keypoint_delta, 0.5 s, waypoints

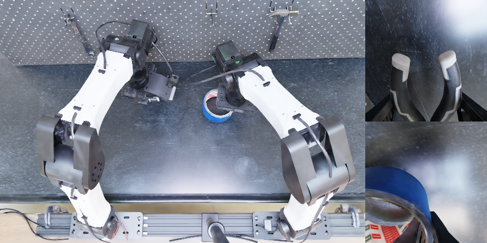R 97 830 269, 1 100 0, 98 -1 -19, 9. L -156 802 314, -1 100 4, -26 3 -96, 59. Camera 872, -5 96 26, 100 6 0

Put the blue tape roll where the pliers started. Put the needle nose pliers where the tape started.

R501505498509499494491499497 L505552513507498530493504449
